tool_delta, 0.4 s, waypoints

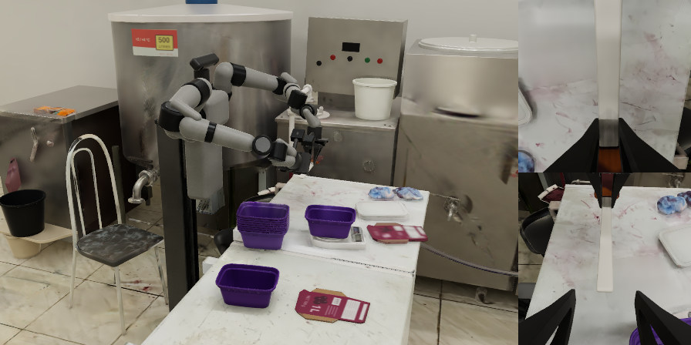R 138 592 1674, 29 53 80, 94 0 -34, 50. L 199 630 1842, -6 99 -16, -94 0 34, 15. Base. Camera 830, 0 34 94, 100 0 0

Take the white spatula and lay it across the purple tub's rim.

R500503523498500499490 L500500500500500500485 B500500500
